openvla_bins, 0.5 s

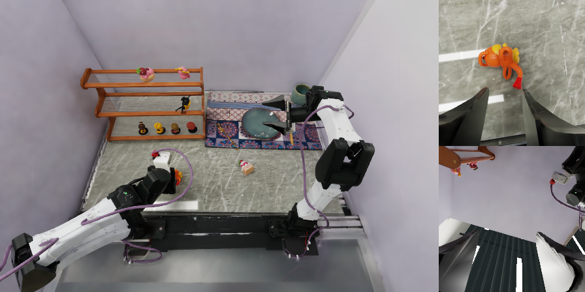R 177 -118 729, -94 5 34, -3 97 -23, 76. L -202 135 796, 15 -32 94, 99 9 -12, 45. Camera 859, 2 -52 -86

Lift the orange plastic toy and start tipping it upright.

128 128 128 128 128 128 217 131 119 155 127 129 129 130
